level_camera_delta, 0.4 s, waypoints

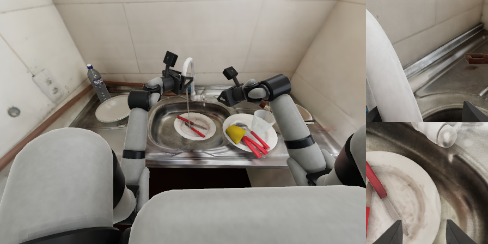R 173 379 518, -43 65 63, 82 -1 57, 29. L 15 292 546, 75 11 65, 65 0 -76, 48. Base. Camera 523, 0 72 70, 100 1 0

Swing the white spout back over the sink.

R500500500499499500502 L502500498500500500501
